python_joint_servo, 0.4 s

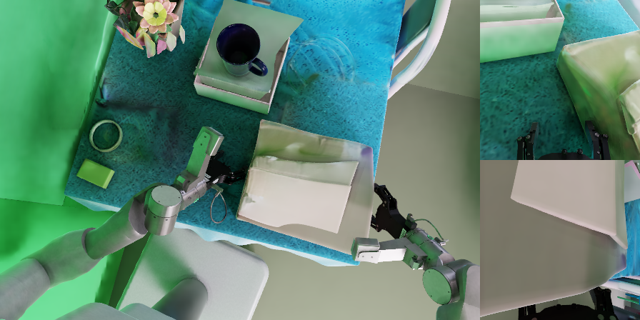R joints 48 71 -70 -76 -3 -34 31, 489 -330 52, 44 55 -71, 73 23 64, 70. L joints -6 12 37 -111 -60 48 52, 440 18 42, 65 -29 -70, -18 -96 23, 69. Camera 304 -74 968, 16 8 -98, 41 -91 -1
right.servo_j([0.838, 1.242, -1.222, -1.331, -0.056, -0.587, 0.537])
right.gripper.move(0.070)
left.servo_j([-0.107, 0.203, 0.652, -1.942, -1.049, 0.833, 0.901])
left.gripper.move(0.069)

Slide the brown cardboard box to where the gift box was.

right.servo_j([0.825, 1.226, -1.230, -1.429, -0.061, -0.514, 0.520])
left.servo_j([0.006, 0.210, 0.482, -2.055, -1.163, 0.851, 1.006])
left.gripper.move(0.070)
